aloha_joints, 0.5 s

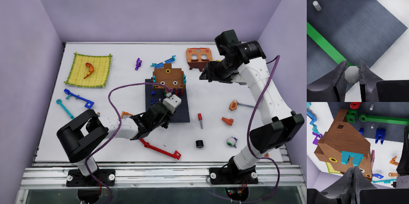R joints 17 94 107 -83 -1 112, 335 -165 259, 30 11 -95, -95 11 -28, 0. L joints -56 96 43 23 -10 -6, 263 -40 63, 62 -61 -50, -70 -72 1, 15. Camera -164 54 954, 49 -2 -87, -2 -100 1
[-0.983, 1.670, 0.743, 0.403, -0.181, -0.102, 0.18, 0.293, 1.646, 1.865, -1.453, -0.012, 1.959, 0.00]

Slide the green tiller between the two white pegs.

[-0.947, 1.711, 0.758, 0.442, -0.148, -0.075, 0.00, 0.293, 1.646, 1.865, -1.453, -0.012, 1.959, 0.00]
